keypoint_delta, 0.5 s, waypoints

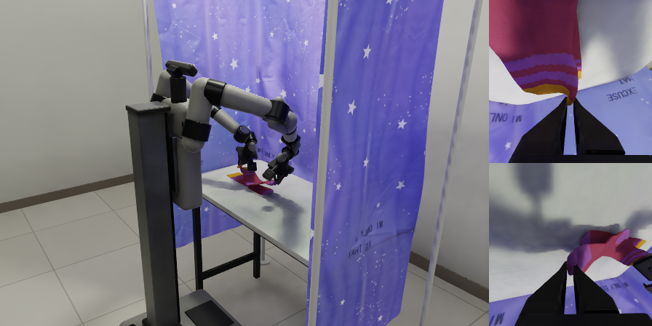R 150 742 1785, -11 94 31, -75 -28 59, 10. L -21 741 2022, -39 81 44, -89 -20 -41, 10. Camera 823, 0 34 94, 100 0 0

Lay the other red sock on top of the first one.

R492538552482498504494502488 L468537535490499488470497484
